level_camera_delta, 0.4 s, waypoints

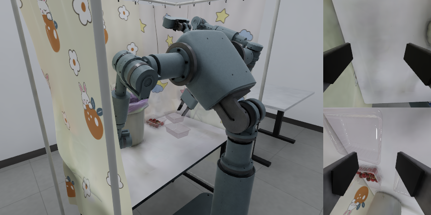R 155 557 1422, -42 89 19, 44 38 -81, 62. L -399 526 966, 1 100 0, 77 -1 64, 88. Camera 665, 0 34 94, 100 0 0

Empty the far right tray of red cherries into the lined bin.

R505450489500501501526 L500500500
